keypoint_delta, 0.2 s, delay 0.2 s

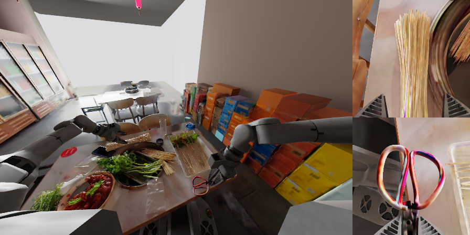R 193 572 279, -26 96 -5, -22 -1 98, 17. L -419 569 611, 31 80 51, 37 39 -84, 71. Base. Camera 664, 0 51 86, 100 0 0

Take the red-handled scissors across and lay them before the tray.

R497554515500500504502500494 L500504500501503496498500504 B500500500
